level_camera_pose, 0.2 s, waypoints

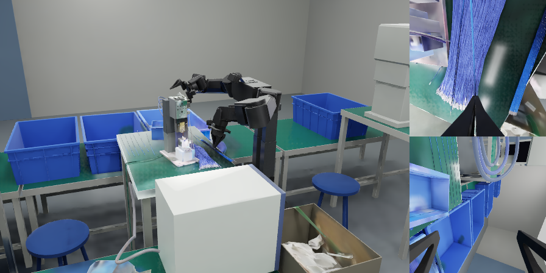R -173 499 2055, -87 37 -32, -35 -93 -13, 99. L 50 660 1678, -27 96 -10, 80 28 54, 0. Camera 739, 0 34 94, 100 0 0
R457625764413537468465407487099 L513665670473596490580528554000

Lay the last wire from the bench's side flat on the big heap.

L504670679472596490586529542000
